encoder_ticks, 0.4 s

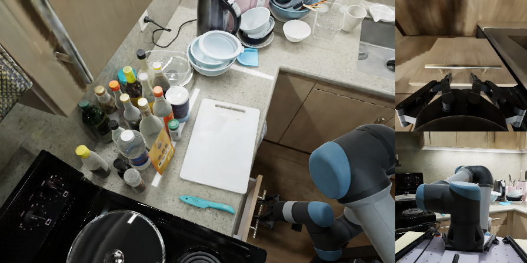R joints -194 -11 125 -230 -67 142, 492 114 -178, 49 27 -83, -50 87 -1, 50. Camera 495 427 901, 36 -29 -88, -64 -76 -1
-158,1924,3467,-573,1283,3659,50

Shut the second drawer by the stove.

-123,1994,3334,-652,1353,3747,50
